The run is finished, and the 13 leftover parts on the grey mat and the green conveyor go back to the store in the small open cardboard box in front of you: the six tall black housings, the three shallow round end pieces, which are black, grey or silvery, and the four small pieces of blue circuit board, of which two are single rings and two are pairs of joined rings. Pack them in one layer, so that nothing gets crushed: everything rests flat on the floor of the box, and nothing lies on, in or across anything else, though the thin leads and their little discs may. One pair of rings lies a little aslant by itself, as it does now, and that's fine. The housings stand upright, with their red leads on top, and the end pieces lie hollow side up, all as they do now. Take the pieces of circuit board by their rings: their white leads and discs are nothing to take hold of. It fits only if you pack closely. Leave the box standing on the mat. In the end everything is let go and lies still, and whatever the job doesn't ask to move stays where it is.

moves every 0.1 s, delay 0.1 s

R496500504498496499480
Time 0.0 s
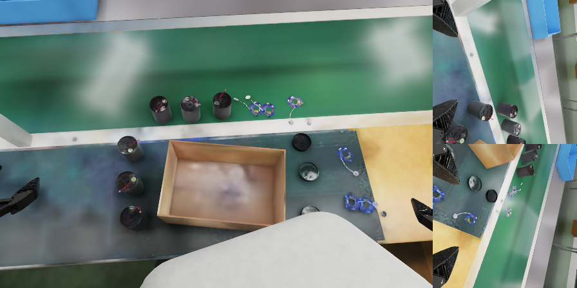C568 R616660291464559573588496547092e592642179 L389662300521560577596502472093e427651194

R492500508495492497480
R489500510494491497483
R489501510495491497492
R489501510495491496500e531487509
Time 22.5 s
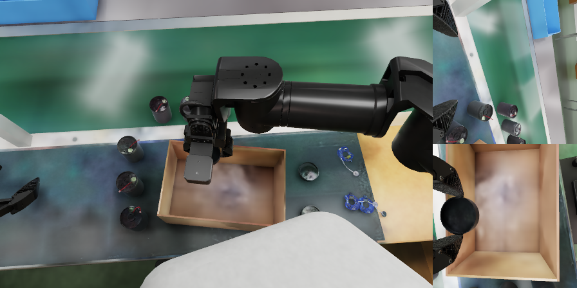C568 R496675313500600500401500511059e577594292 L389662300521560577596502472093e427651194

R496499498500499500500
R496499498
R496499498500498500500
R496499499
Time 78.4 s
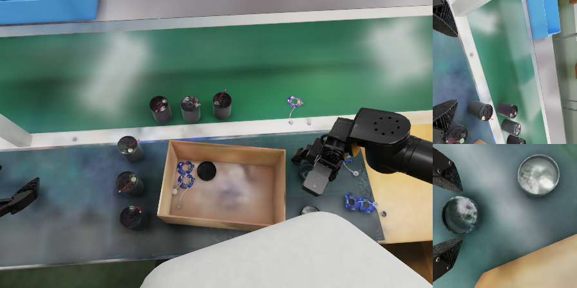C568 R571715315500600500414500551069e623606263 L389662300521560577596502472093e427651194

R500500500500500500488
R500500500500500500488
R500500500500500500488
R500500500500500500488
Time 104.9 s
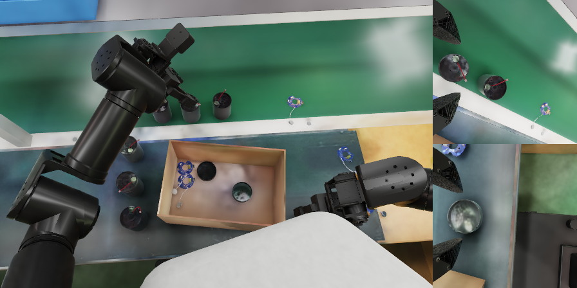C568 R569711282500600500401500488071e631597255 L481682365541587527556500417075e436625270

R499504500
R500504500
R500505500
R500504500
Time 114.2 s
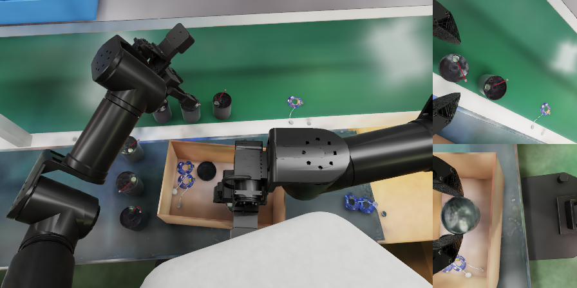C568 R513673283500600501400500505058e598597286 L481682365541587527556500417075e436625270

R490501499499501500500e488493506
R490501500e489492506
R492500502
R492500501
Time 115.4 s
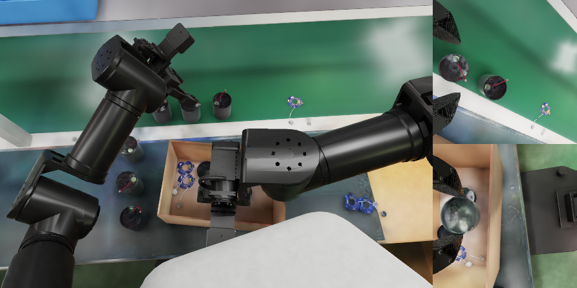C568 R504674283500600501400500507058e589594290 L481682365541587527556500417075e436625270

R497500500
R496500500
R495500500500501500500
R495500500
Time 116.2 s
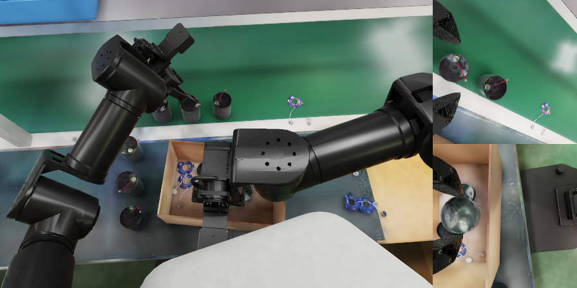C568 R501674283500600500400500508058e585593291 L481682365541587527556500417075e436625270

hold
hold
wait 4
R500506500 L500505500
R500512500 L500511500
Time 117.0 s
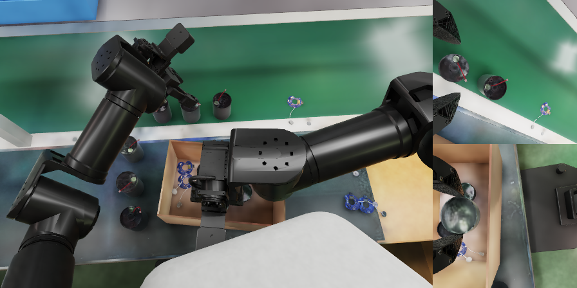C568 R501674284500600501400500508058e585593291 L481682365540587527556500417075e436625270

R501516500 L501515499
R501516499 L502515498
R501514499 L502513499
R500514499 L502511499
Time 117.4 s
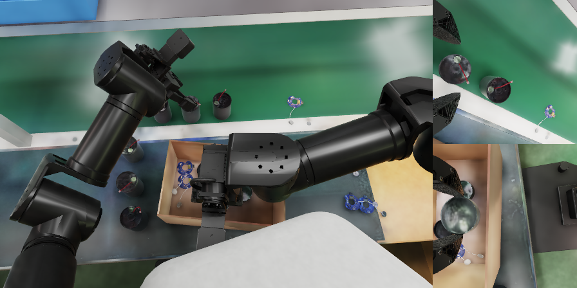C568 R501680284500600501400500508058e584595291 L480687365540587528556500417075e437626269

R500515499 L502509499
R501516498 L502508499
R501516498 L502509499e498498501
R500516498 L502509499e498498501
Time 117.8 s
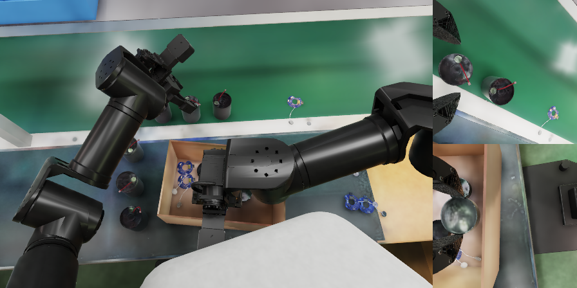C568 R501685284500600501400500508058e583598290 L481691365541587527556500417075e438627269

R500515498 L498509500
R501515498e501513497 L499508500
R501515499e501513496 L500508499
R500515498 L502509499
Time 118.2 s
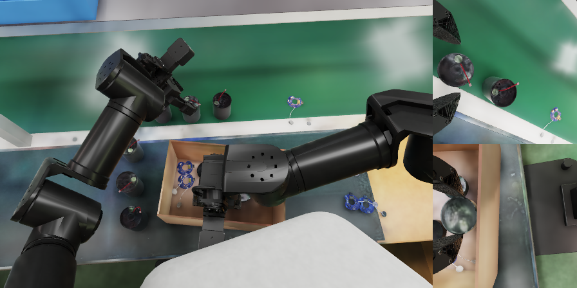C568 R501691284500600501400500508058e583601290 L480694365540587528556500417075e437627269

R500515499 L503510499
R501516497 L503511499
R501516497 L502511499
R500516498 L502510499
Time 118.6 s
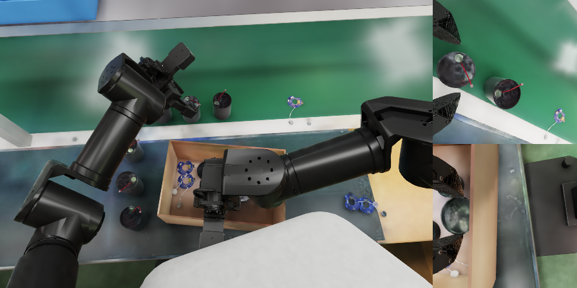C568 R501697284500600501400500508058e582604289 L480698365540587527556500417075e438628269

R500516498 L503509499e499498502
R501512498 L503507499e498497502
R501511497 L498505500
R500511498 L499503500
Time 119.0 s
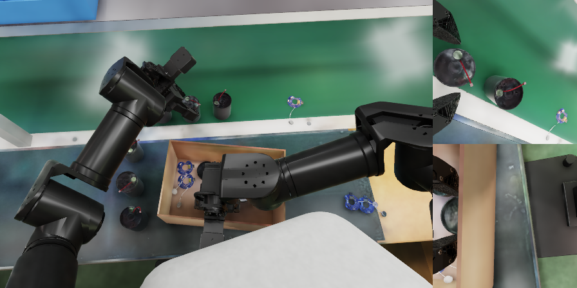C568 R501702284500600501400500508058e581607288 L481701365541587527556500417075e438627269

R500512497 L500502500
R500511498e501511496 L501502500
R501510497e502511495 L501502499
R500508497 L502502499
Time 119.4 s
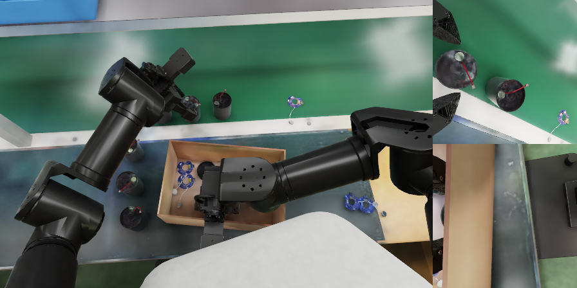C568 R501706283500600501400500508058e580609287 L480702365540587527556500417075e438627269

R500507499 L502502500
R500507499 L502502499
R500506498 L502502499
R500506498 L503501499e497495503
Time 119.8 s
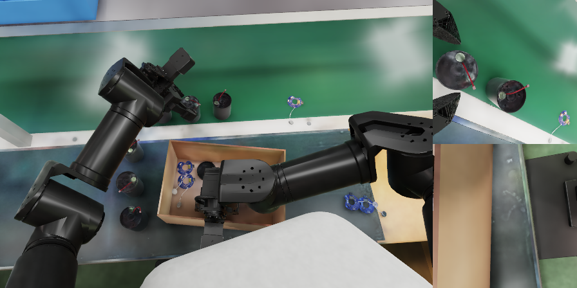C568 R501709283500600501400500508058e580611286 L480702365540587527556500417075e438627269

R500506499 L503501499e496495503
R501505498 L498500501
R501505498
R500505498 L502500499
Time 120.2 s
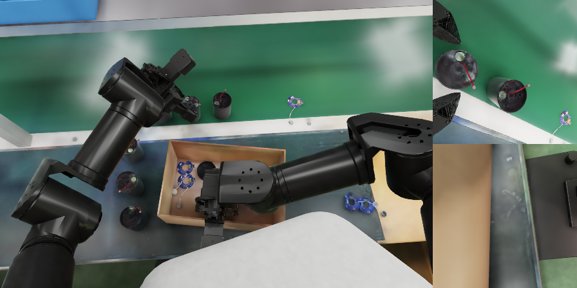C568 R501711283500600501400500508058e580612286 L480702365540587527556500417075e437626269

R500505499 L502500499
R500505499e502507496
R500505498e502508496
R500503498
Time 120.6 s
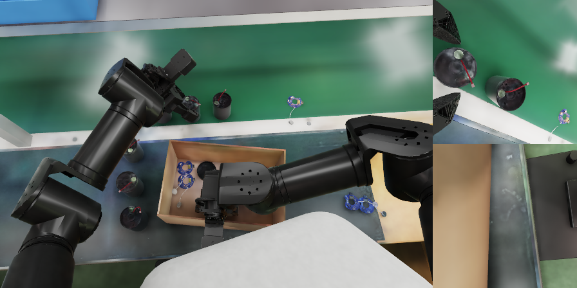C568 R501713283500600501400500508058e580613286 L481702365541587527556500417075e437626269

R501503499
R500504500
R500505499
R500504499
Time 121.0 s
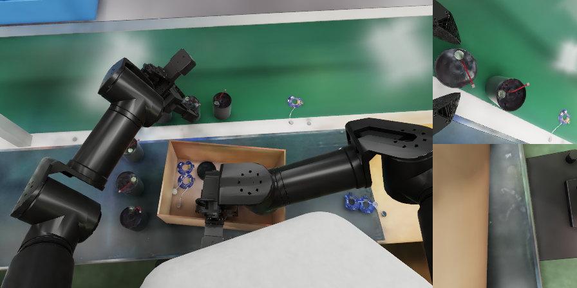C568 R501714283500600501400500508058e580615285 L481702365541587527556500417075e437626269

R500502498 Le497495503
Le497495503
L498500501
hold
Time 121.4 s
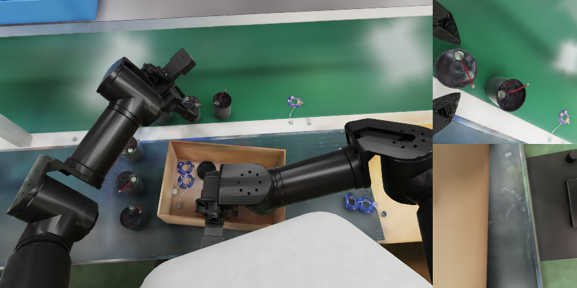C568 R501714283500600501400500508058e580615285 L480702365540587527556500417075e436625270

L502500499
hold
hold
hold
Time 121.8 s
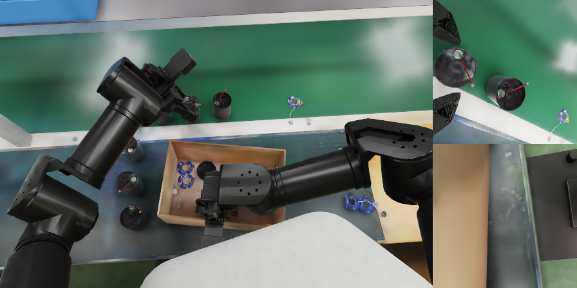C568 R501714283500600501400500508058e580615285 L481702365541587527556500417075e436625270

hold
hold
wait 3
R500501500499501500514 L500500500500500501494
R500501500499501500506 L500500500500500501494
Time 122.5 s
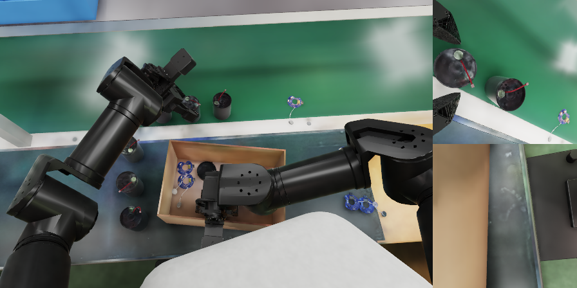C568 R501715283500600501400500508059e580615285 L481702365541587527556500417074e436625270

L500500500500500500488
R500499502 L501500500500500500488
R500499502 L501500500500500500488
L501500499500500500488
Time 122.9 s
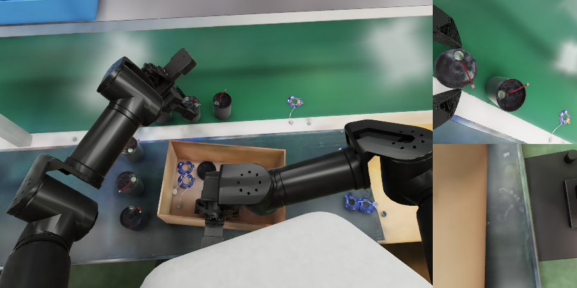C568 R501715283501600500400501508065e580615285 L481702365540587527556500417062e436625270

L501500500500500500488
L500500500500500500488
L500500500500500500494
L500500500500500500494
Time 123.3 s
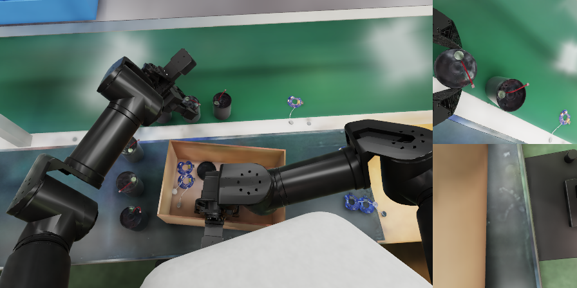C568 R501715283500600500400500509064e580615285 L481702365540587527556500417059e436625270

R500494500 L501494499500501500494
R500488500 L501488499500501500504
R500484501 L500484500
R500484501 L500483501500501500500
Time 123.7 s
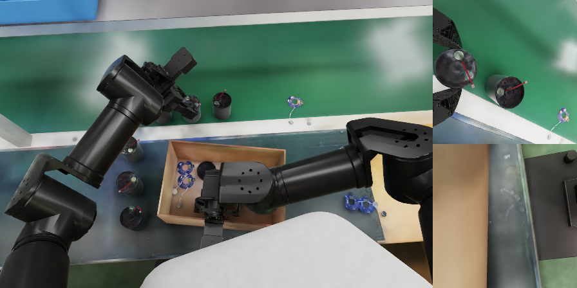C568 R501712283500600500400500509064e580614285 L481700364540588527556500417059e435624270

R500485501 L500483500500502500500
R500486500 L500484500
R500485501 L500485499501503500500
R500485501 L501485497500504500500
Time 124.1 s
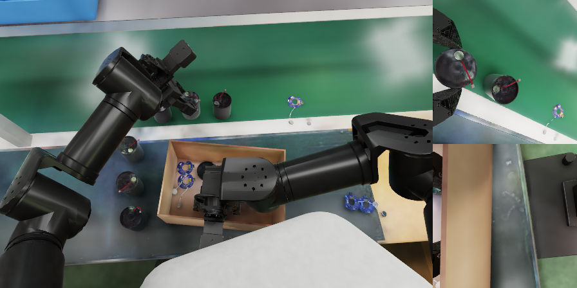C568 R501706283500600500400500509064e582612286 L481694364541588526554500416059e433623270

R500485501e506499499 L501484497500504500500
R501485501e506500499 L501484497501504500500
R500485499 L501484496501504500500
R500486499 L501485496500503500500
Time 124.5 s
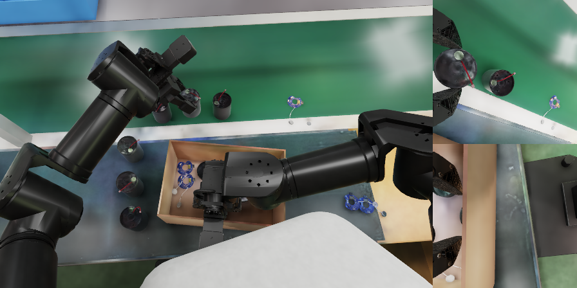C568 R501700284500600500400500509064e583610286 L482688363542588524549500413059e430621271

R500485500 L502485496500504500500
R500485501 L502485495500504500500
R500485500 L501486494500504500500
R500485500 L502486493500504500500
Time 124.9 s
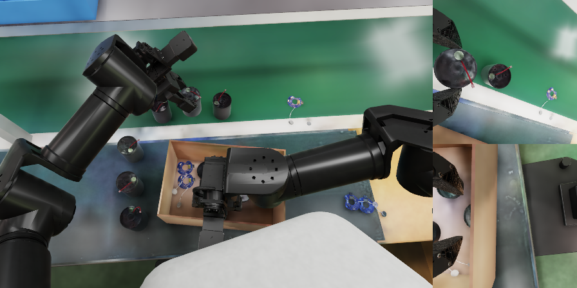C568 R501694284500600500400500509064e584608287 L483683361543588521544500410059e428619271

R500485500 L502486494500504500500
R500485501 L502486494501504500500
R500485500 L501486494501503500500
R500485500 L502487492500504500500
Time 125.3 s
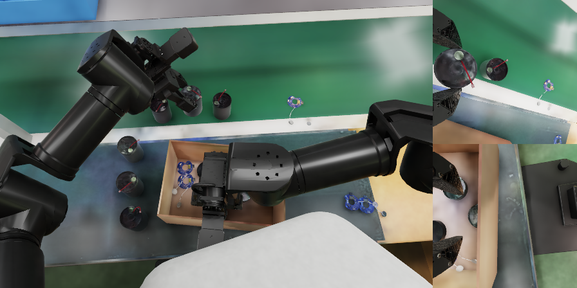C568 R501688284500600500400500509064e585606288 L484678358544588519540500408059e425617271

R500485500 L503487492500504500500
R500484501 L502487492500504500500
R500485500 L502487492500504500500
R500485500 L502487492500504500500
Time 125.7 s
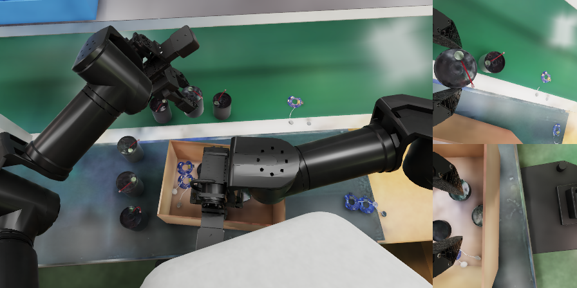C568 R501682284500600500400500509064e585603288 L485673355545588517535500406059e423616270

R501485500 L503487491500504500500
R501485501e501485504 L503488491500504500500
R500485501e500483504 L503488491501504500500
R501485501 L502489491501503500500
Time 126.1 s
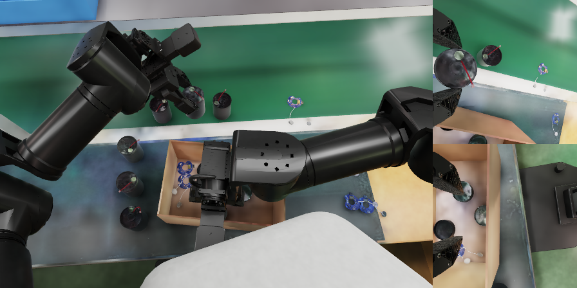C568 R501676284500600499400500509064e586600289 L486669351546587514529500404059e421614270

R504487500501501500500 L503489490500503500500
R506488500500502500500 L503489489500504500500
R511492500500503500500 L504490489500504500500
R513495501e512487499 L503491488500504500500
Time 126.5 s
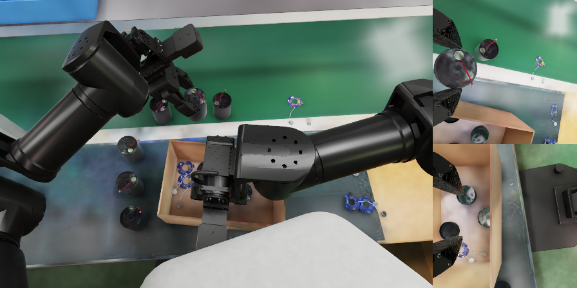C568 R502671284500600500401500511064e587596289 L488665347547587512525500403059e419613270

R515497500500502500500e513486498 L504492488500504500500
R516497501500503499500 L503492488500504500500
R516499500 L504493487500504500500
R516500500500502500500 L504494487500504501500
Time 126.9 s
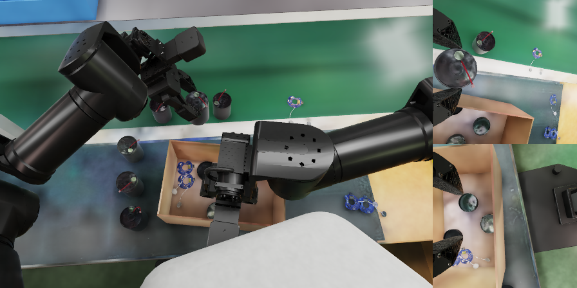C568 R508670284500600500401500515064e593593288 L490662342548587509519500402059e417612269

R516500500500503500500 L504494486500504500500
R515500499 L504494487500504500500
R515500500500502499500 L504496487500504500500
R516500500500503499500e513492495 L504497486500504500500
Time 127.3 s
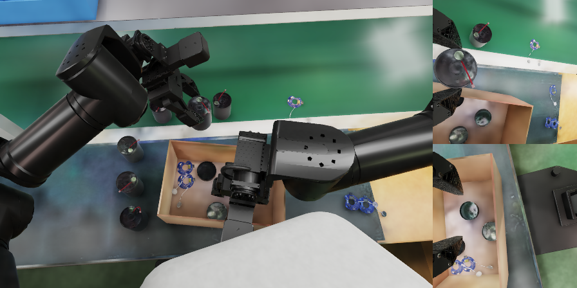C568 R514669285500600500402500518064e599592286 L492660337548587507514500401059e415611268

R516501500500503500500e514492494 L504498485500504500500
R516501500500503500500 L504499485499504500500e499506496
R516501499 L505500484499504500500e499506496
R515501499500502500500 L506500485500503500500
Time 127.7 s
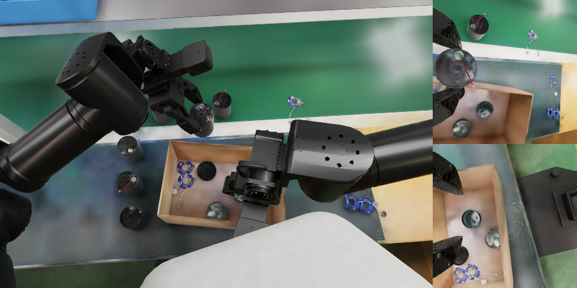C568 R520669285500600500403500522064e604590283 L493659332548588504508500400059e414612267

R515502500500503500500 L506499485500504500500
R516502500500503499500 L504500486500504500500
R516502500500503499500 L504501485500504500500
R516502499500503500500 L505501484500504500500
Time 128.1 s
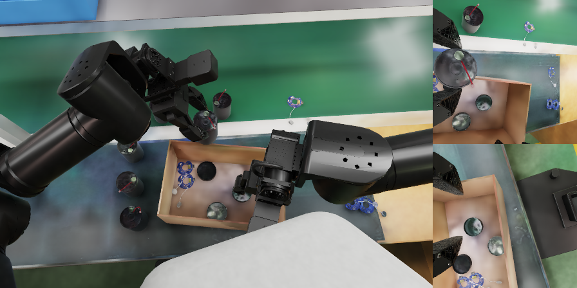C568 R526670285500600500403500526064e610589280 L496659327548588502504500400059e413613266

R515502499500503500500 L505500484500504500500
R515502499500503500500 L504500485499504500500
R515503500 L504501485499504500500
R515504500500503500500 L504501485500504500500
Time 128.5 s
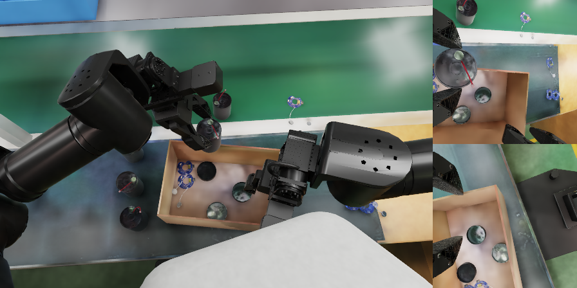C568 R532670286500600500405500530064e615589276 L498659321548588499498500400059e412614265

R515504500500503499500 L505501484500504500500
R515504498499503499500 L504500485500504500500
R515504498499503500500 L504500485499504500500
R515503499500503500500 L504501485499504500500
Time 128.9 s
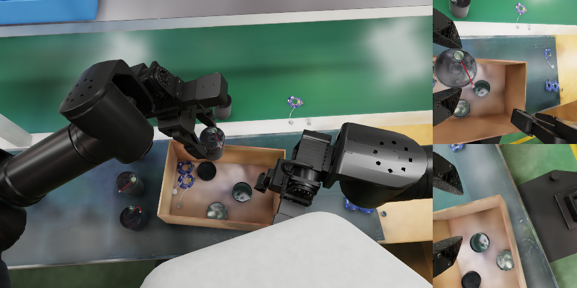C568 R538671286500600500406500534064e620589272 L500659316548587497493501400059e411614264

R515504499500503500500 L504501484500504500500
R515504498499503500500 L504501484500504500500
R515505498499503500500 L505500485500504500500
R514505498500503500500 L504501485500504501500
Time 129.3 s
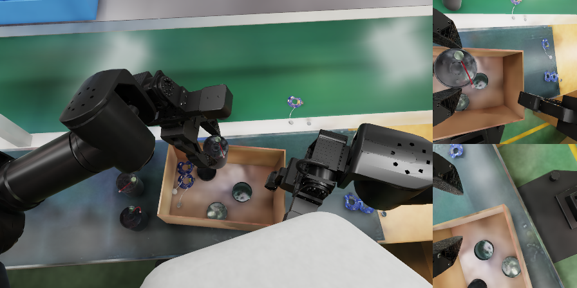C568 R543672287500600500408500539064e625588267 L502659310548587495487501401059e411615263

R515506498500503499500 L504501484499504501500
R515506498499503499500 L504500485499504500500
R515506498499503500500 L504499486500504500500
R515505499499504500500 L504500485500504500500
